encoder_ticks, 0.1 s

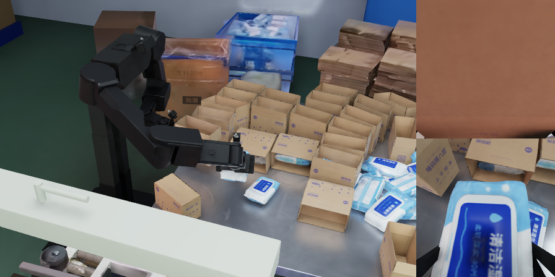R joints -77 29 95 -61 -47 64 9, 480 -88 149, -15 64 -76, 97 23 0, 90. L joints -10 -28 -75 119 0 64 -8, 223 65 108, 96 -22 -18, -22 -98 1, 88. Camera 866 -1466 1253, -28 78 -56, 94 34 0
1176,2379,3133,1349,1509,2782,2147,90,1934,1733,1196,3397,2046,2776,1961,88

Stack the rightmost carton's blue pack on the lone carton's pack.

1188,2332,3154,1419,1366,2652,2259,79,1991,1780,1178,3359,2028,2723,1905,82
